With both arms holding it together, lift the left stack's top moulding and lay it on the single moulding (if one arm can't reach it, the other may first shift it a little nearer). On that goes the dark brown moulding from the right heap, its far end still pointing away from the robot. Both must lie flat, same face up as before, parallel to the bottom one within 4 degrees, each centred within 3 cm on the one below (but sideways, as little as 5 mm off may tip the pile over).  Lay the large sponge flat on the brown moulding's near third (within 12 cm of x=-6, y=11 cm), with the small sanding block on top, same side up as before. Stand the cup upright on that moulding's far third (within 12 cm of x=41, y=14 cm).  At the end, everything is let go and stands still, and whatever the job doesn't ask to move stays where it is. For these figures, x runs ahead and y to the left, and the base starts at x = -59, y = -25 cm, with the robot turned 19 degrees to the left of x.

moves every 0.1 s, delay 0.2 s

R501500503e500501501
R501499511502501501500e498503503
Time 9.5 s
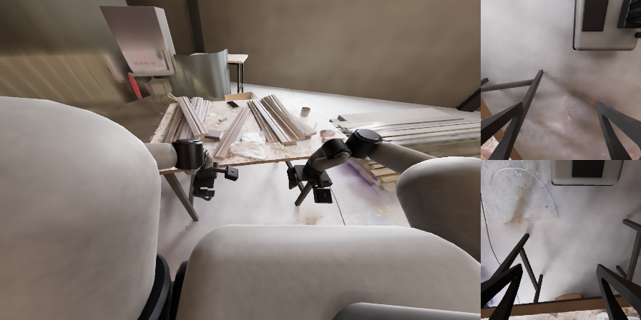C546 R557611322499600501400499501089e618549262 L468612322500600500499500400089e412525270

R503498524504504502500e496505507
R505496537506505502500e494507511
R506495546508506502500e491509516
R504492553509506503500e489510520
R501491557508506504500e485509525
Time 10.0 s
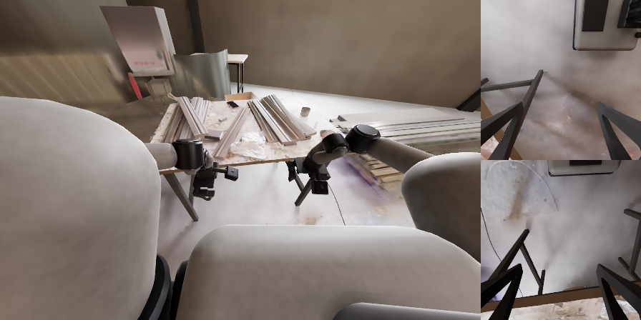C546 R559610333497600507400496507089e616551266 L468612322500600500499500400089e412525270

R498489560508506504500e482507530
R494487561508505504500e478504533
R489486559508503503500e475500535
R483486555507501502500e472496537
R477485551505500502500e468491538
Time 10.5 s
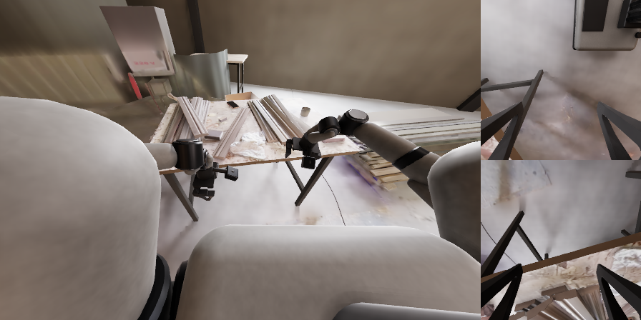C546 R561606365493598521402489518089e605554282 L468612322500600500499500400089e412525270

R472484547504499501500e465486537
R469484541504497499500e463482535
R466483534503496497500e462480531
R467484528502496496500e462478527
R468484523502495496500e463477523
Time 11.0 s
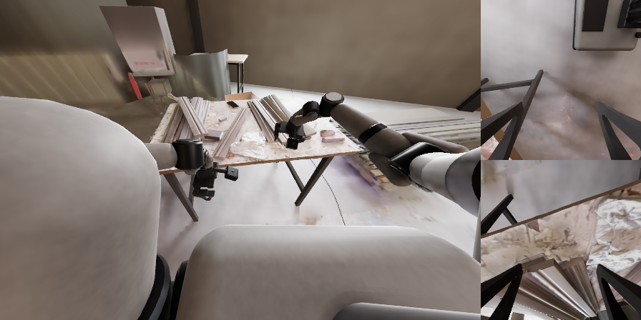C546 R551602385493596525402488517089e591549297 L468612322500600500499500400089e412525270

R471485517502495495500e466478518
R475487513502496495500e470480513
R480490509501496495500e475483510
R486492506501497496500e481487506
R491495503501498498500e489492503
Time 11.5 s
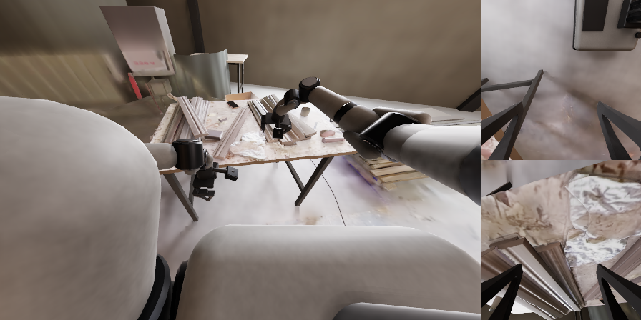C546 R538596394499596527401496510089e575539307 L468612322500600500499500400089e412525270

R497498502e496497501
R502500501
R502501500
hold
hold
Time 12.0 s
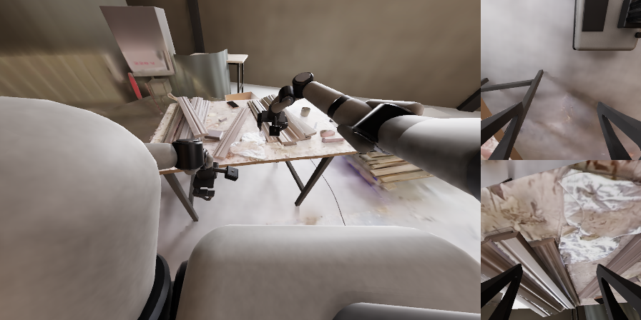C546 R535594395501596527400499508089e570535309 L469612322500600500498500400089e413525271

L502500502500501500500e500500501
L508499507502504499500e502501504
L516497515503509497500e504502508
L525495523505514496500e506502513
L531492527506518497500e509502518
L539489529508522497500e512501521
L545488528508525497500e515500523
L548486527508528498500e518498525
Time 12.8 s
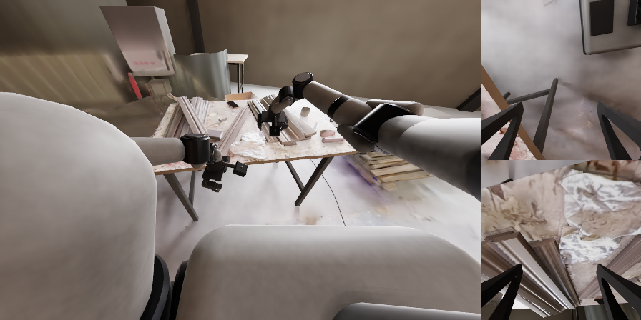C546 R535594395501596527400499508089e570535309 L480609331506600507477508403089e415526276

L550484525508530499500e521496527
L551483521508531501500e524494527
L550484516508532504500e527493527
L549485511508533506500e529491526
L545486507508533508500e530489523
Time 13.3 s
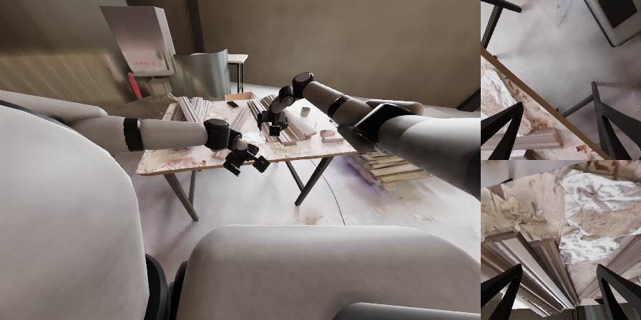C546 R535594395501596527400499508089e571535309 L504602343514598516433521429089e425524288

L539487505507531509500e531487520
L534489503507529510500e531487518
L528491502507526511500e530487515
L523493500506524511500e528488512
L518494500505520511500e525489509
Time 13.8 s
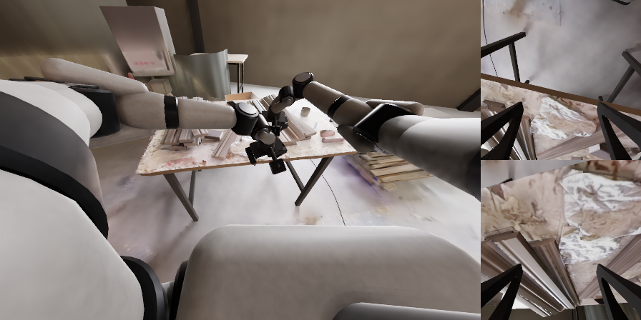C546 R535594395501596527400499507089e571535309 L524596346511597521404516478089e440519298

L513495501505516510500e521491507
L509497500504512507500e516493504
L504499500502507505500e509496502
L500500501501503503500e504498501
hold
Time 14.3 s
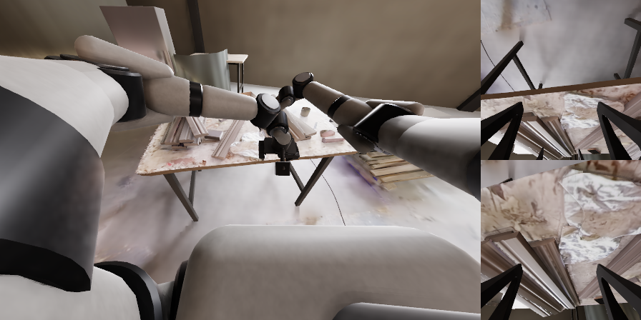C546 R535594395501596527400499507089e570535309 L532594345504596526400502507089e450515302

L499500501
L499500501
L498500501
L498500501
hold
hold
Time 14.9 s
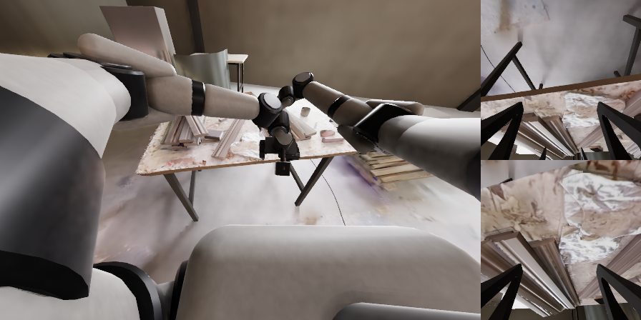C546 R535594395501596527400499507089e570535309 L532594345503596527400501509089e451514302

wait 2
B505501504
B510502508
B514502511
B518503511
B519504512
B519504512
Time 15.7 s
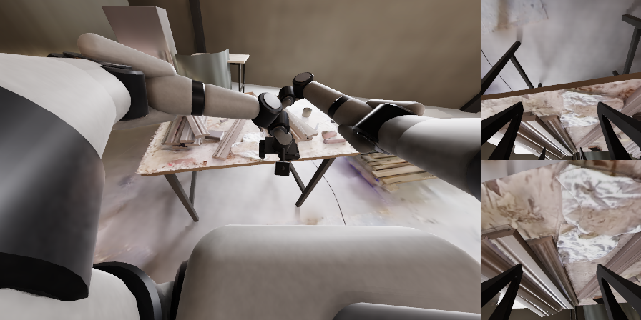C546 R535594396501596527400499507089e570535310 L531594346503596527400500509089e451514303

B519504512
B519504512
B518504512
B518504512
B518503511
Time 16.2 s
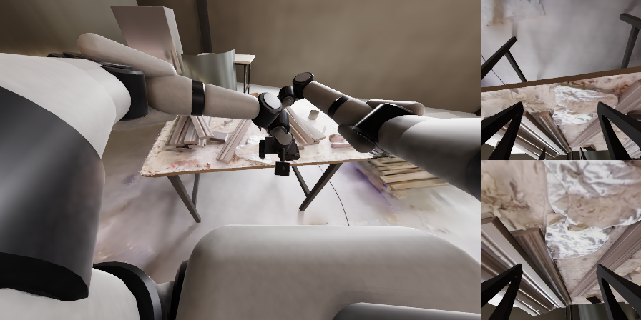C546 R537598396500596527400499505089e574539311 L534597346502596527400500507089e454518302

B519503511
B519503511
B519504512
B519504512
B519504512
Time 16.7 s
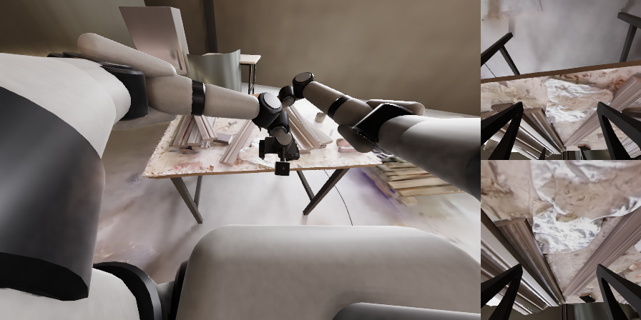C546 R537598396501596527400499506089e573539310 L534598346502596527400500508089e454518301

B519504512
B519504512
B519504512
B519503511
B519503511
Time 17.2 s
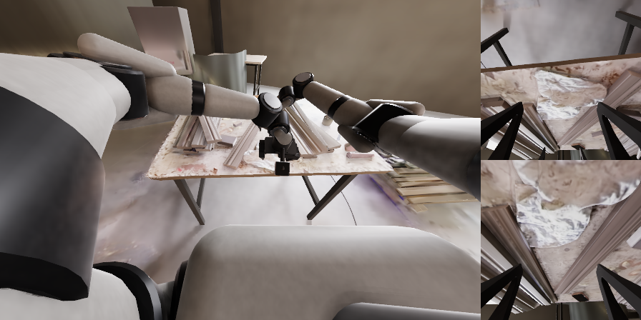C545 R536595397501596527400499506089e573536311 L533594347502596527400500508089e453515303

B519503512
B519504512
B519504512
B519504512
B519504512
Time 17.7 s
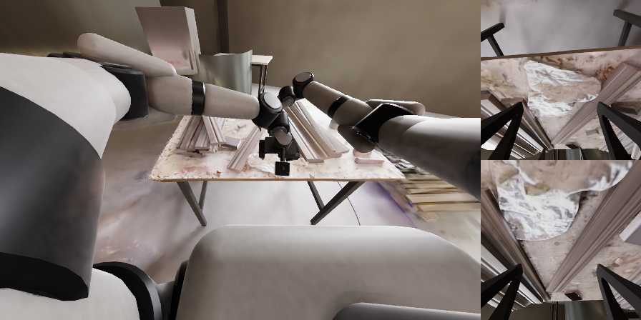C546 R536598395501596527400499507089e572539309 L532597345502596527400500509089e452518301

B518504511
B518503511
B518503511
B519503512
B519504512
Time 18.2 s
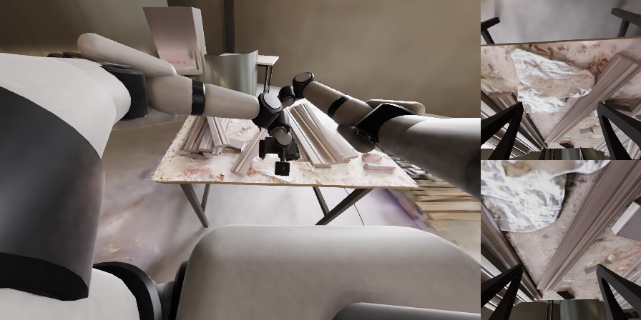C545 R536593392501596527400499506089e573534306 L533592342502596527400500508089e453513298

B519504512
B519504512
B519504512
B519503512
B519503512
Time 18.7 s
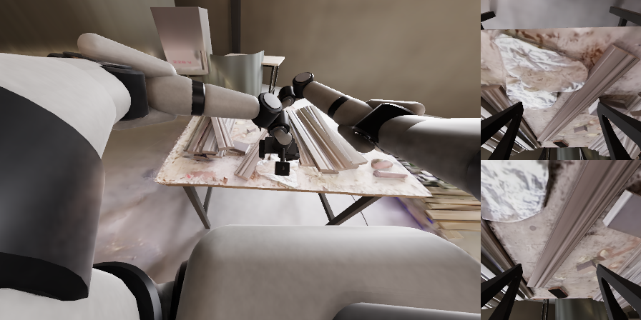C545 R538596398501596527400499507089e574537312 L535596348502596527400500508089e454516304

B519503512
B519504511
B519504511
B519504511
B519503512
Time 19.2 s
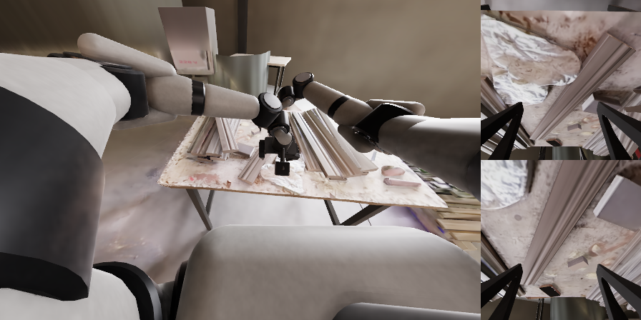C546 R533597397501596527400499508089e568538311 L529597348503596527400500509089e448517305

B519503512
B519503512
B519504512
B519504512
B519504512
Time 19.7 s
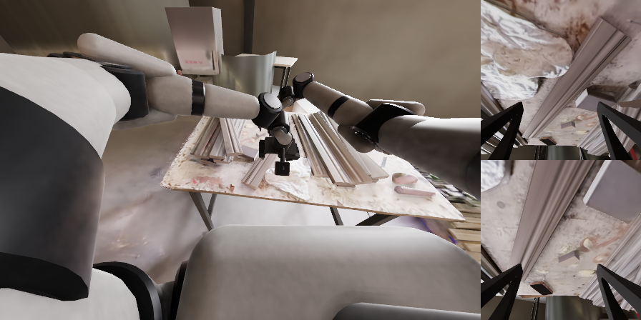C546 R536598396501596527400499507089e573539310 L533598346502596527400500509089e453518302

B519503512
B519503512
B519503511
B519503511
B519504512
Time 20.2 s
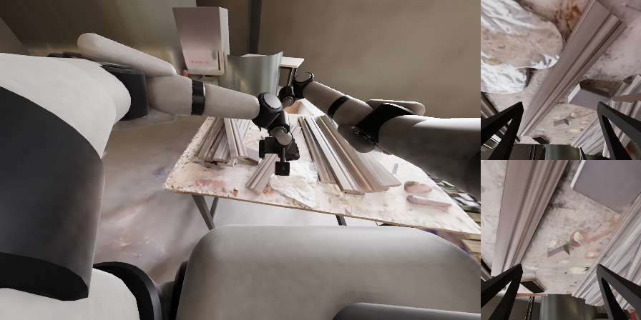C546 R535597395501596527400499506089e572538309 L532597345502596527400500508089e452517301

B519504512
B519504512
B519503512
B519503512
B519503512
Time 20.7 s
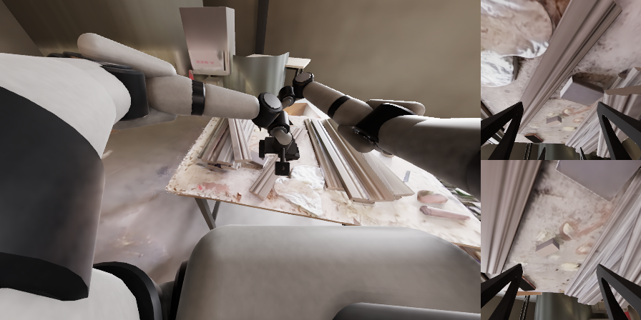C546 R538594395501596527400499506089e574536309 L535594345502596527400500508089e455515301

B519503511
B519504511
B519504511
B519504512
B519503512
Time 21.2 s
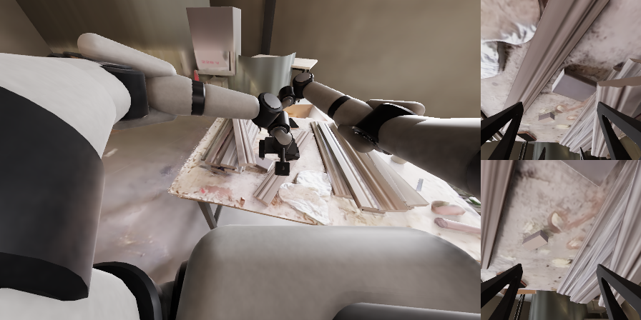C546 R538598397501596527400499508089e573539310 L535598347503596527400500509089e454518303

B519503512
B519503512
B519503512
B519503512
B519503512
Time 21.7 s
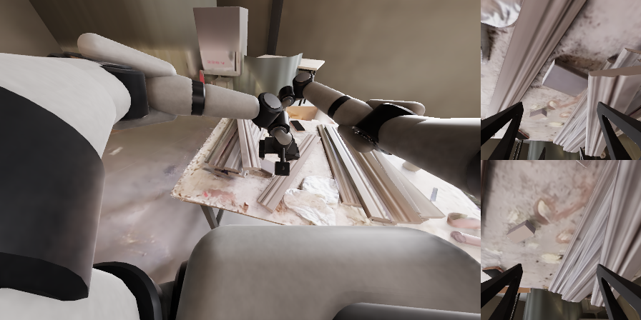C546 R539596394501596527400499507089e575537307 L536596344502596527400500509089e455516300

B519503512
B519504511
B519504511
B519504511
B519503512
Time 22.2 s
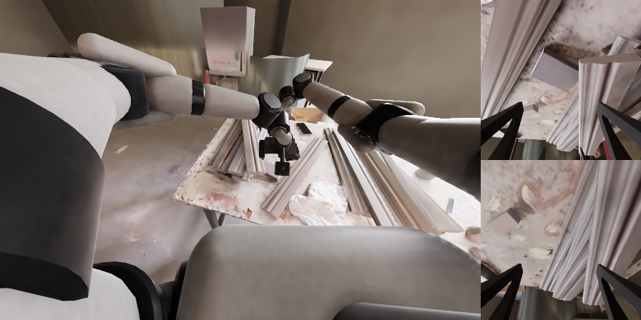C546 R533596392501596527400499507089e568537306 L529596342503596527400500509089e449516299

B519503512
B519503512
B519503512
B519503512
B519503512
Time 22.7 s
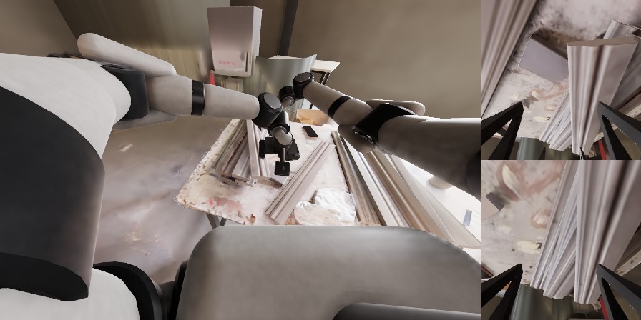C546 R536597395501596527400499506089e573539310 L534597345502596527400500508089e454518301

B519503511
B519503511
B519503512
B519503512
B519503512
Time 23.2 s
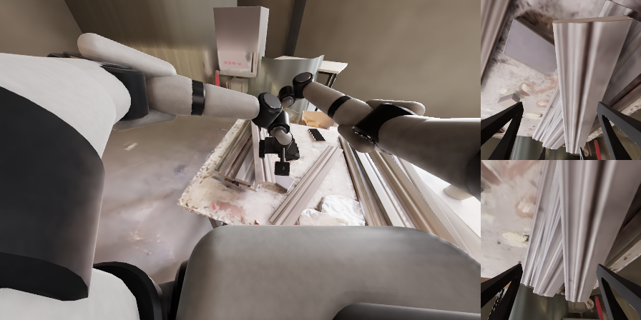C545 R539599396501596527400499506089e575540310 L536598346502596527400500508089e456519301

B519504512
B519504512
B519504512
B519503511
B515502508
